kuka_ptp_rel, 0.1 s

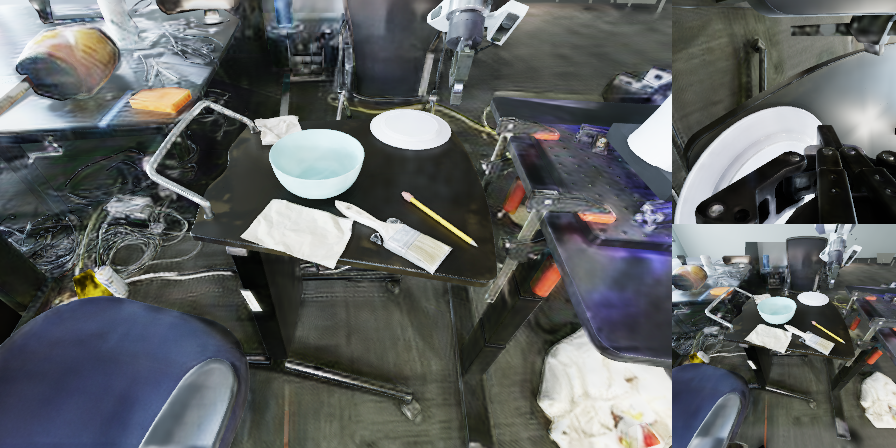R joints -13 44 -42 -126 55 110 -94, 272 -268 78, 2 61 -79, 6 79 61, 0. Camera 439 463 386, 10 -71 -70, -99 -13 -1

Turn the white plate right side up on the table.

PTP_REL {A1 -0.46, A2 0.59, A3 0.34, A4 0.53, A5 0.05, A6 -0.34, A7 0.02}
